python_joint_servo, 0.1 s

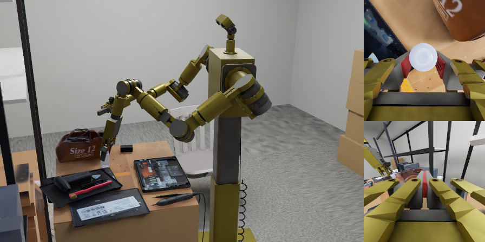R joints -59 69 -149 83 -21 4 -117, 671 -63 158, 61 79 -6, 78 -61 -8, 0. L joints -143 -89 130 -77 -28 100 -21, 638 262 57, 29 -10 -95, -35 -94 0, 40. Torso joints 391. Base. Head 0 43. Camera 510 2003 852, -12 -93 -34, -99 13 0
right.servo_j([-1.031, 1.203, -2.603, 1.455, -0.370, 0.061, -2.049])
right.gripper.move(0.000)
left.servo_j([-2.492, -1.552, 2.272, -1.343, -0.496, 1.749, -0.375])
left.gripper.move(0.040)
torso.move(0.391)
base.move(0.000, 0.000, 0.000)
head.move(0.000, 0.749)

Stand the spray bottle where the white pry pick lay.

left.servo_j([-2.503, -1.554, 2.268, -1.350, -0.500, 1.773, -0.377])
left.gripper.move(0.034)
head.move(0.000, 0.747)
